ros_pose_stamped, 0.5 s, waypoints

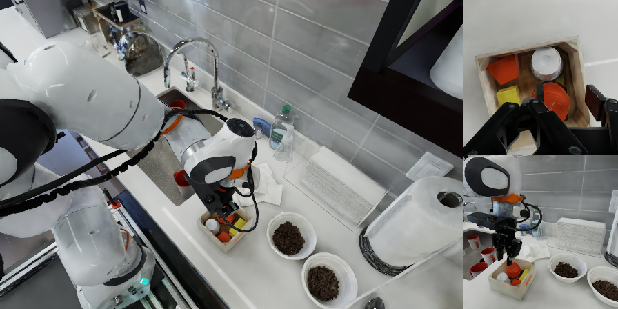R 296 -62 274, -23 4 -97, 14 99 1, 50. Camera 76 -370 1047, 41 45 -79, 74 -68 0
pose: {position: {x: 0.2959, y: -0.0618, z: 0.2737}, orientation: {x: -0.068, y: -0.990, z: -0.013, w: 0.119}}
gripper: {position: 0.0496}

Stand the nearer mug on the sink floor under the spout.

pose: {position: {x: 0.3530, y: 0.0518, z: 0.2795}, orientation: {x: 0.255, y: -0.963, z: -0.062, w: 0.053}}
gripper: {position: 0.0491}
